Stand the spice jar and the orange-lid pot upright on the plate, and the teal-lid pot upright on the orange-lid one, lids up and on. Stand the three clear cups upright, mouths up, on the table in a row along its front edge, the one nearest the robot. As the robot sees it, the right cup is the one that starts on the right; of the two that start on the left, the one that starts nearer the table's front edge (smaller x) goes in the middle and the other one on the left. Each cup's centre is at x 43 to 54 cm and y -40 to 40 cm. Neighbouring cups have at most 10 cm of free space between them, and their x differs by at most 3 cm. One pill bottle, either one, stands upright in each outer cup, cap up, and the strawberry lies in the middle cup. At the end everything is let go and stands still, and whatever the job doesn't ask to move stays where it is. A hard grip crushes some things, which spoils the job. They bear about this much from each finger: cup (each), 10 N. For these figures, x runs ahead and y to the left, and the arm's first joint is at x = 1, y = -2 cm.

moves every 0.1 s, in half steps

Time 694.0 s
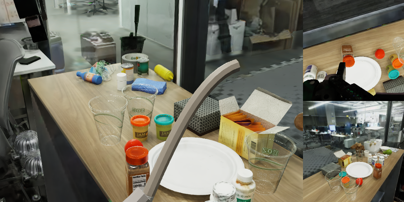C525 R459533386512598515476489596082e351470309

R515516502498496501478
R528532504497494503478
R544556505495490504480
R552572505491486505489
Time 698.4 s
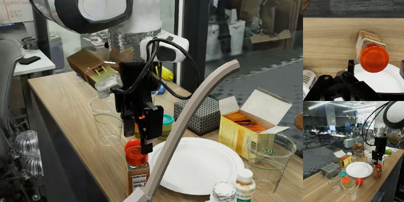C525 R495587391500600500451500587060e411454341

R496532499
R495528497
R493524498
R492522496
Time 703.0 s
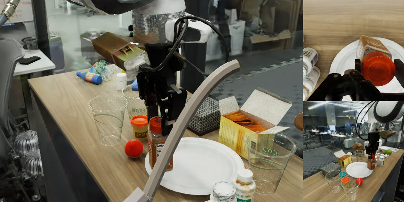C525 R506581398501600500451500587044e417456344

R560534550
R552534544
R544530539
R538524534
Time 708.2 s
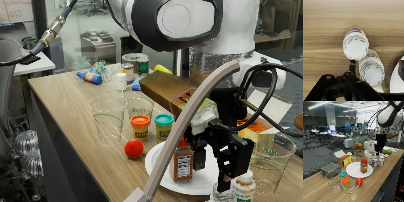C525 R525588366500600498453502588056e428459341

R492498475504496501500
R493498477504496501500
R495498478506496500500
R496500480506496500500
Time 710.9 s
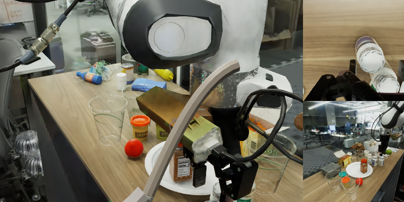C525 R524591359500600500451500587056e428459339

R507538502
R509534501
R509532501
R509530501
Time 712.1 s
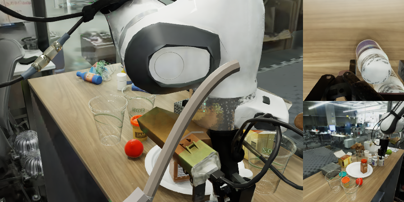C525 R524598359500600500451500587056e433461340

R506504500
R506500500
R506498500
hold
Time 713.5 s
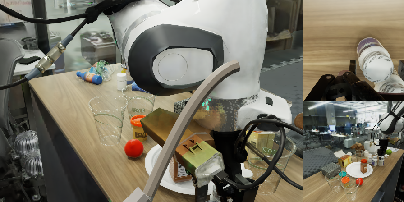C525 R525599359500600500451500587055e434462340

R498500501500500500460
R498500501500500500460
R498500501500500500460
R498500501500500500462
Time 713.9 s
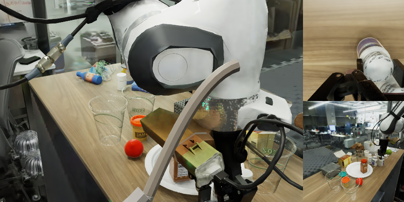C525 R525599359500600500451500587039e434462340

R498500501500500500462
R498500501500500500462
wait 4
R492482502
R489464504
R470452512
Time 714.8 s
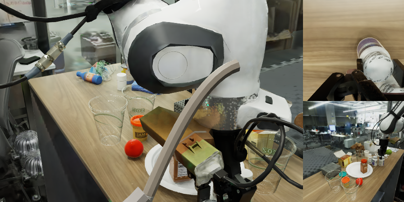C525 R525598359499600500451500587039e433461340

R454444521
R434442529
R419444536
R411446538
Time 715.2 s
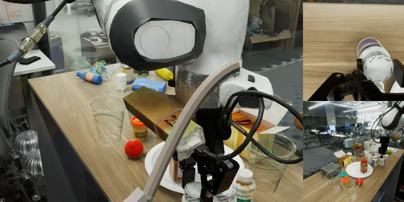C525 R518591363498600501449499586039e425458339

R410448539
R410450541
R412452540
R415452544497504497490
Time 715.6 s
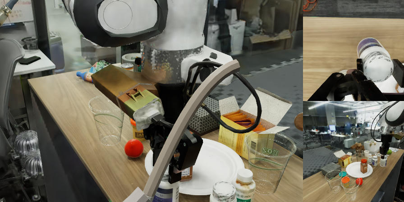C525 R507586370498600501449498586039e415455338

R420454544497504497490
R423454549498504494490
R426456553498504494490
R430456556499506496490
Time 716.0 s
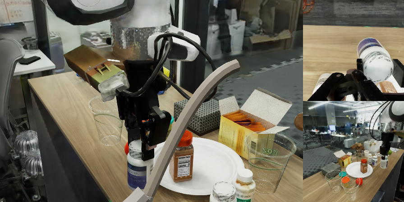C525 R495580379498600500449499586039e404453336

R431458560499506496490
R436458564499506496490
R441460565499506496490
R446462569499506496490
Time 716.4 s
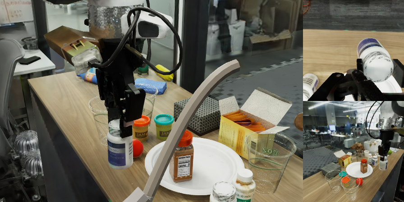C525 R486575389499600500448500586039e398452335

R451464570501506497490
R456466575501506497490
R462466579501506497490
R470466583499506498490
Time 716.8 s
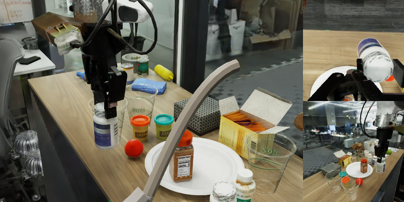C525 R479572400499600500448499586039e395452336

R475466588499506498490
R481468592499506498490
R486474597500506500490
R493480599500508500490
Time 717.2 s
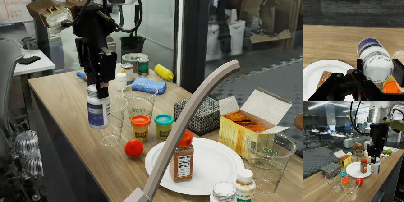C525 R474568413500600500448500586039e395452338

R498484601498508501490
R503488604498506501490
R508492604498506501490
R514494598497506499490
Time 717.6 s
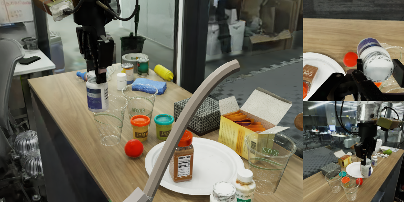C525 R472566427499600502449498586039e401453342

R518498584496506499490
R520498571495504497490
R522500550495504497490
R521500541495504497490
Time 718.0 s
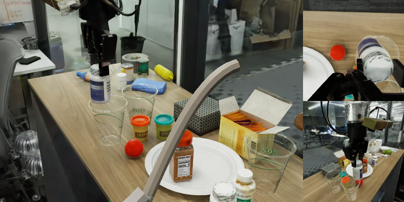C525 R473566437498600502449498586039e407454347

R520500536494504495490
R519498534496504495490
R517498533496504495490
R515498529496504495490
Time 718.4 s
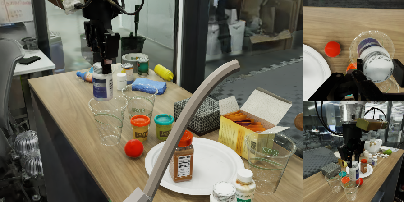C525 R473566441498600502449497586039e410455350

R517498526496506495490
R517498526496506495490
R516498524496504495490
R514498519494504495490
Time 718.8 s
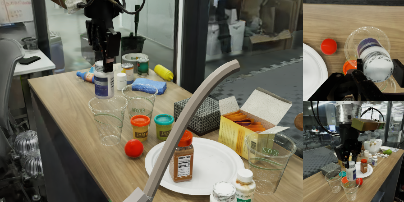C525 R474566444498600502449497586039e412456351

R512498513494504495490
R513498508496504495490
R513498507496504495490
R513498507496504495490
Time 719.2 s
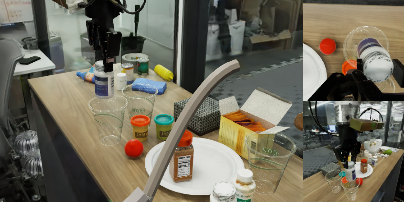C525 R474567444498600501449498586039e412456352

R513496507496504495490
R510498505496504495490
R508498504
R504500501
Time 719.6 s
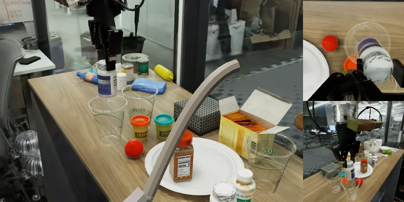C525 R475566445500600500451500587039e413456353

hold
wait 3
R499524498
R500546500
R500574500
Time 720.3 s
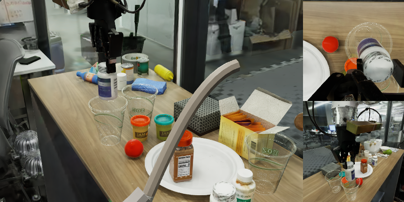C525 R475569445499600499451501587039e415457354

R501592502
R501602502
R500604500
R498598501
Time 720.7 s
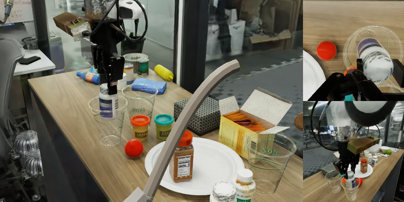C525 R476583445499600498451501587039e420460358

R498594501
R498574501
R499556498
R497532476
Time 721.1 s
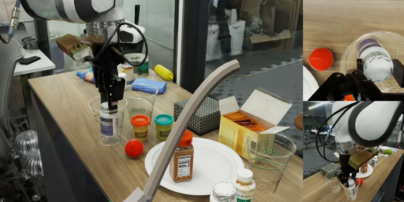C525 R475595445498600498451501587039e425463361

R492514454
R488502428
R484496409
R484490396505498496490
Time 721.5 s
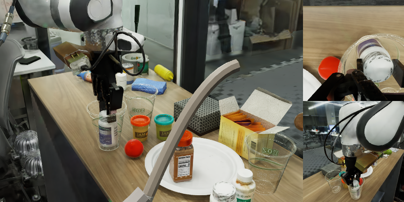C525 R475597438499600497452502588039e424462359

R483490392506498498490
R482486411506498498490
R485482431506498500490
R486462456506498500490
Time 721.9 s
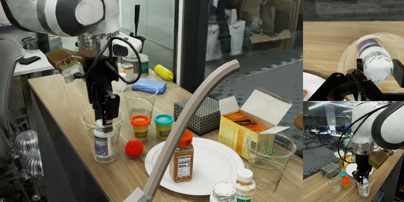C525 R474596427499600497452503588039e419458354

R488444474508498500490
R490422482506498498490
R488408483
R486398483
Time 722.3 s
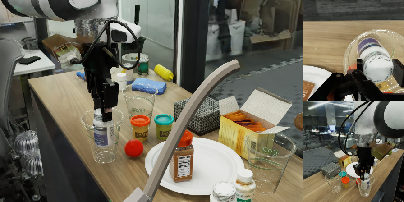C525 R474587425500600498452502588039e412455350

R486390488
R492392502505496503490
R498396515505496503490
R510420539505496503490
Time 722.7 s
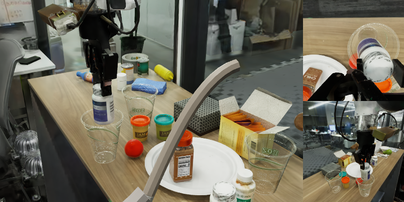C525 R475571426502600498452503588039e405453345

R520442557505496503490
R527466573506496505490
R535484583504498505490
R541498590502498506490
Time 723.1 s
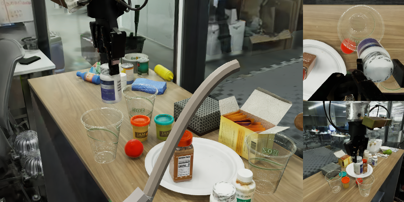C525 R479564435502600500451501587039e408454348

R546506592
R548510594
R550512593
R536510568
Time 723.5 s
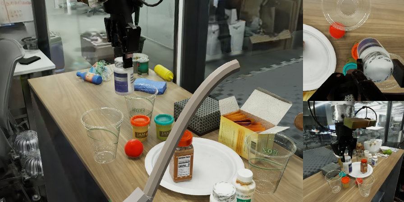C525 R486565446501600500451501587039e418458355

R533508565
R529506560
R529502558
R520502544
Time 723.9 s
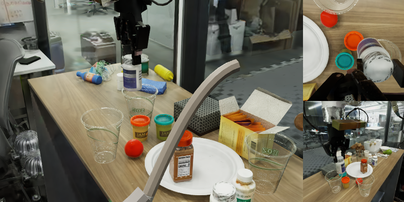C525 R490566454500600499451501587039e425462360

R518502538
R517502533
R514502531
R513502529
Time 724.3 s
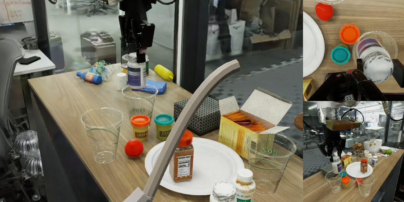C525 R493566458500600499451501587039e428465363

R511502528
R510502526
R512502524
R511502522
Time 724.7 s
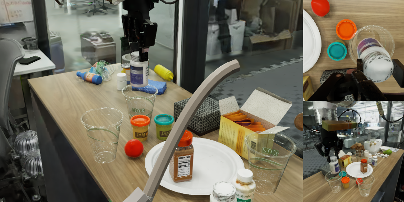C525 R494566461500600499451501587039e430467365

R507500517
R504500513
R502500508
R502500506
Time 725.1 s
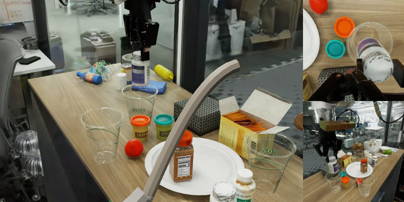C525 R495566463500600499451500587039e431468366

R501500504
hold
hold
hold
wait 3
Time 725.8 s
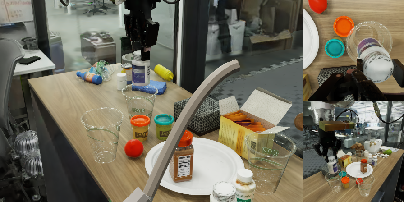C525 R495566463500600499451500587039e431468367

R499524503
R497548505
R497574505
R500592506
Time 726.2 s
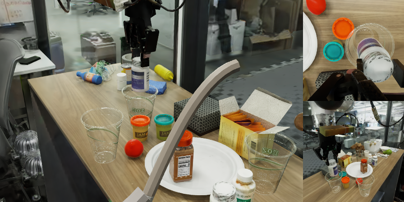C525 R495572463499600498451501587039e433470368

R499600504
R499602503
R498596501
R498590501
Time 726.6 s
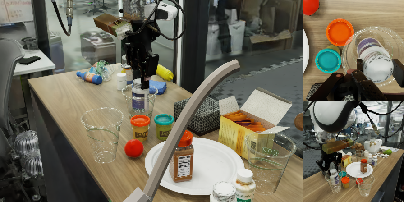C525 R495588464498600498450501587039e437474372

R496570501
R494550502
R474526504
R456510506
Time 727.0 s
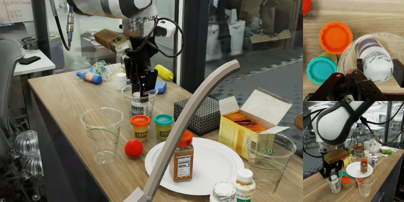C525 R493596464498600498450501587039e438477374

R436500503
R424496499
R412492486
R402490476
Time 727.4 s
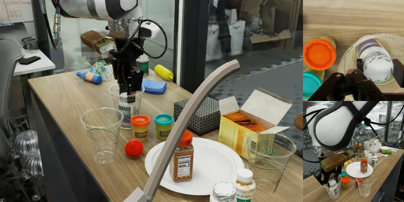C525 R484597467499600498450501587039e435475375

R400490462
R399490452
R425490456
R431490453
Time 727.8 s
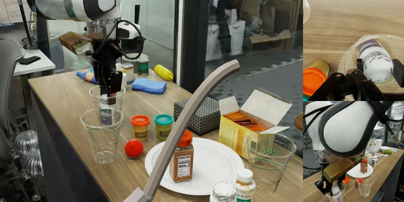C525 R472597463499600497450502587039e429470372

R437490455
R440490456
R451490463
R454492468506502500490
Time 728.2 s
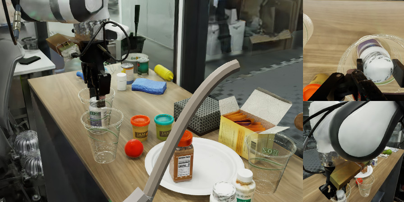C525 R465597459500600497450502586039e426467369

R459494471506504500490
R460494473506504500490
R461496475504504501490
R461496477
